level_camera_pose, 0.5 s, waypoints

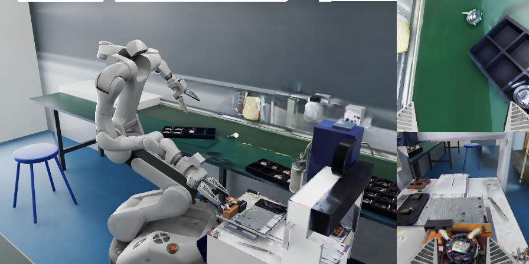R 98 775 1317, 74 47 -49, -58 5 -82, 60. L -38 643 2260, 61 79 8, -57 50 -65, 119. Camera 806, 0 34 94, 100 0 0
R524694579574547451442505418060 L491661815561579508443550435119

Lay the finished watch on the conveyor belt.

R527697577574546451443505418059
